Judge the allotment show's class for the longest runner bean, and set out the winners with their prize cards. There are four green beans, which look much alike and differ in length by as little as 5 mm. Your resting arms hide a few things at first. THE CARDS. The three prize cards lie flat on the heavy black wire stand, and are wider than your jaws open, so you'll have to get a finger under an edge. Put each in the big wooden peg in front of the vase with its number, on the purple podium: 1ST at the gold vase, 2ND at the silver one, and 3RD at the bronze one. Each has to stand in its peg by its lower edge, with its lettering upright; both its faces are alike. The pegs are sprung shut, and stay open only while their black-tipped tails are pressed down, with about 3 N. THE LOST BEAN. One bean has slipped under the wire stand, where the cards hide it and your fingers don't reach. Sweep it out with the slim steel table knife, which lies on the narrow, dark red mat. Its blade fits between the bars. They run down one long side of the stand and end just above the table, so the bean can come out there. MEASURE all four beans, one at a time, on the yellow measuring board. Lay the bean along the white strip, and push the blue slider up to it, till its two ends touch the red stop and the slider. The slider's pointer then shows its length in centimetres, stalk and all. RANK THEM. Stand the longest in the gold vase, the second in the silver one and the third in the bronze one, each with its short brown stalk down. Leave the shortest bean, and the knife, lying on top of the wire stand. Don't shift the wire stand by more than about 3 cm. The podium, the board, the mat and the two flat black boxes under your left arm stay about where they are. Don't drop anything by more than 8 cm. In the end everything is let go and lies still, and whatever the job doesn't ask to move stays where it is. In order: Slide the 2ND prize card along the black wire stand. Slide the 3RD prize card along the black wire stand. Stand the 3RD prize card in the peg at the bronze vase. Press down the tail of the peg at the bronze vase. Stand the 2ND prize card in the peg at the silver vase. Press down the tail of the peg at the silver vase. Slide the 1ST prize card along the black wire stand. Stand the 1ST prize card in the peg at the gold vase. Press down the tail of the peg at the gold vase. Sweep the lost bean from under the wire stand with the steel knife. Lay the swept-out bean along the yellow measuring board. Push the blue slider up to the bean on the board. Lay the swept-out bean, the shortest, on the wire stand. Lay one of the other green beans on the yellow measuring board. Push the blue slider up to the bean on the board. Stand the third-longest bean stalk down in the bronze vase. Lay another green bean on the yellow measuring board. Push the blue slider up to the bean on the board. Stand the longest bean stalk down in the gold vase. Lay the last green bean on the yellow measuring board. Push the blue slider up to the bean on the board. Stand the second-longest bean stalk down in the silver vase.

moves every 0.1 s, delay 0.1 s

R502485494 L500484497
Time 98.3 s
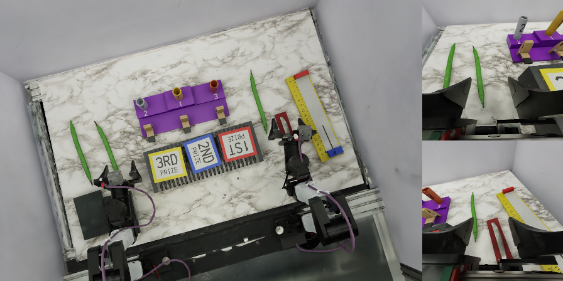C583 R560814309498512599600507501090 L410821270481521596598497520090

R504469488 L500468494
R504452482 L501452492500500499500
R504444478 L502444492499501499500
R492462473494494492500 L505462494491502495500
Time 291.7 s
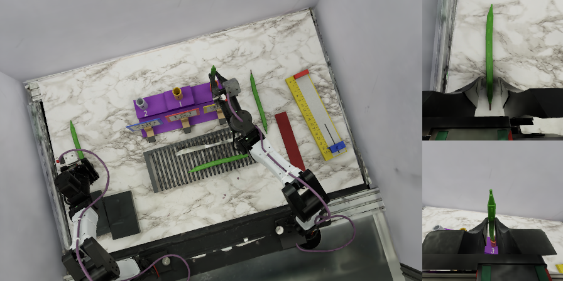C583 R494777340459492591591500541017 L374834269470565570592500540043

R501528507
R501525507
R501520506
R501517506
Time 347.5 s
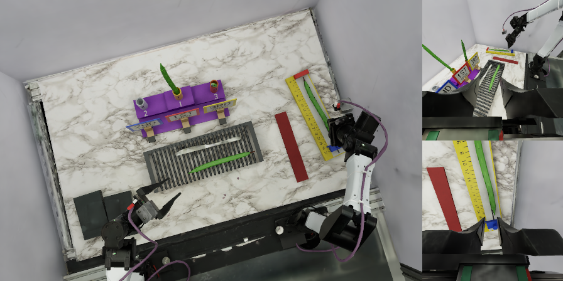C583 R603818296494586550598494520032 L466762250578501563563499422049

R516502482504521499500
R512506491504514498500
R509508498503509498500
R508507501503507497500
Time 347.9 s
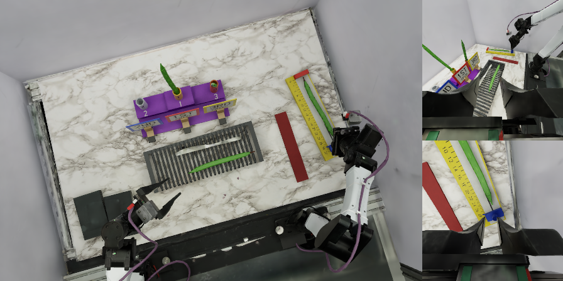C583 R606821289502586551600496504032 L466762250578501563563499422049

R508505503503506497500
R508506503502505497500
R507507502502505497500
R507508502501504498500
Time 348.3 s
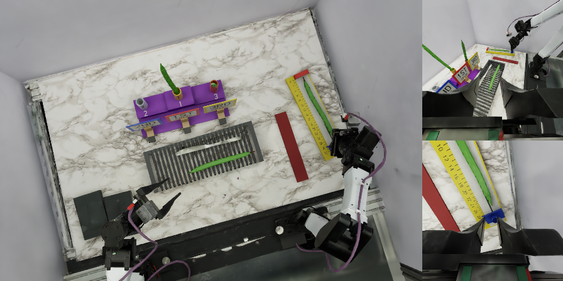C583 R606823289503585552600495502032 L466762250578501563563499422049

R506506500500504498500
R506503500500504498500
R505501500500504498500
R505500500500504498500
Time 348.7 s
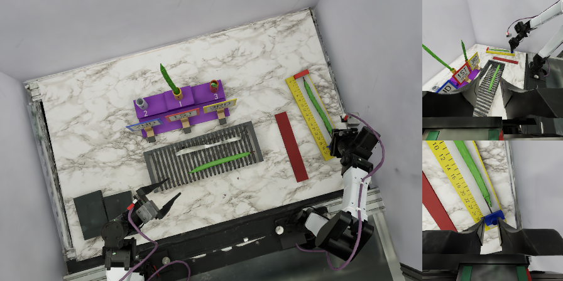C583 R606826289503585553600495502032 L466762250578501563563499422049

R505499500500504498500
R505499500500504498500
R504499500500504499500
R503499500500503499500
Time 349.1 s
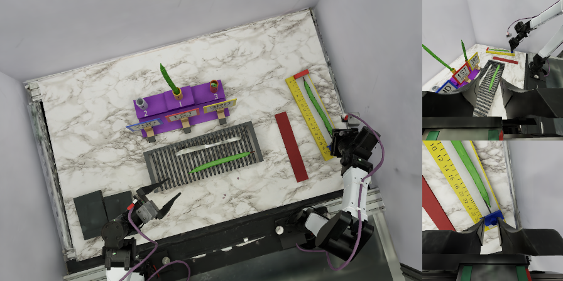C583 R607826289505585553600494500032 L466762250578501563563499422049

hold
hold
hold
hold
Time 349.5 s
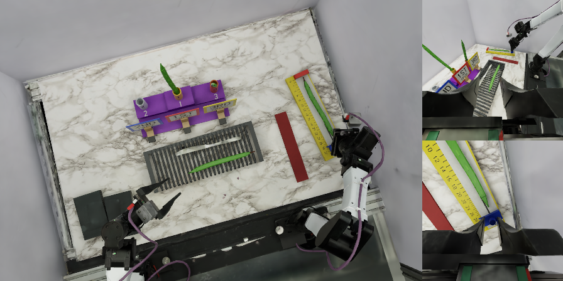C583 R608826289507585553600493498032 L466762250578501563563499422049

hold
R499500500500499500476
R499500500500499500476
R499500500500499500483
